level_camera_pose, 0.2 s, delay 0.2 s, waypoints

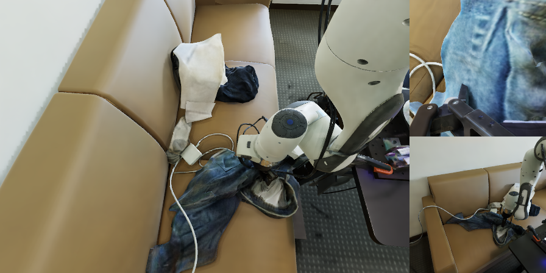R 177 689 206, 1 100 0, 52 -1 -86, 89. Camera 789, -1 89 45, 100 1 0
R544672301501600500552499414089

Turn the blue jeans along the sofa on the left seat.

R544672301501600500551500414048
